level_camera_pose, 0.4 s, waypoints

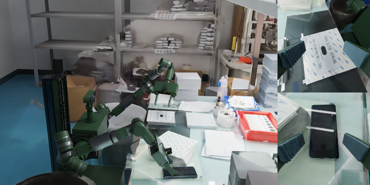R 154 831 1247, 57 82 3, 5 0 -100, 86. L 155 765 1878, -25 74 -63, -93 0 37, 86. Base. Camera 873, 0 34 94, 100 0 0
R538708562557582503505500400086 L539691719475574437407500537086 B500500500

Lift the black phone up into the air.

R538713561557582503505500400086 L539691719475574437407501538086
